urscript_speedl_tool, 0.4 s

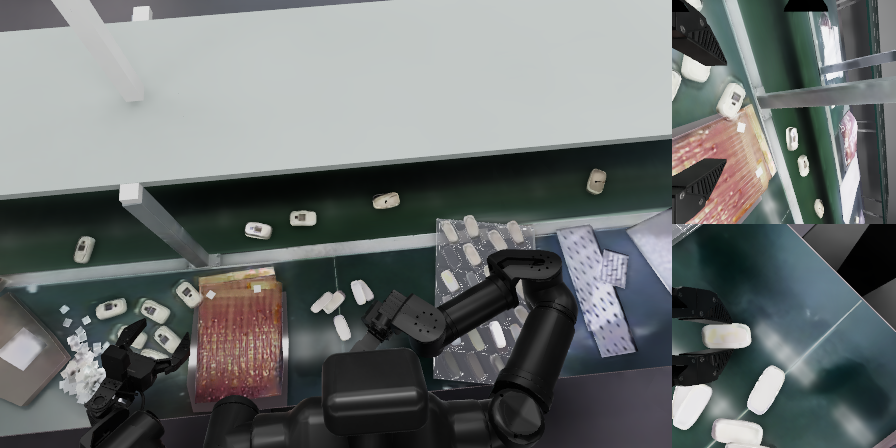R 100 1235 160, 0 100 0, -79 0 61, 30. L -421 1139 158, 23 56 80, 96 3 -29, 108. Camera 1265, -1 94 35, 100 1 0

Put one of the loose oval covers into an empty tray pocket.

speedl(in_tool([0.000, -0.001, -0.056, 0.00, 0.00, 0.00]), a=5) # right
rq_move(204) # right
speedl(in_tool([0.000, 0.000, 0.000, 0.00, 0.00, 0.00]), a=5) # left
rq_move(0) # left
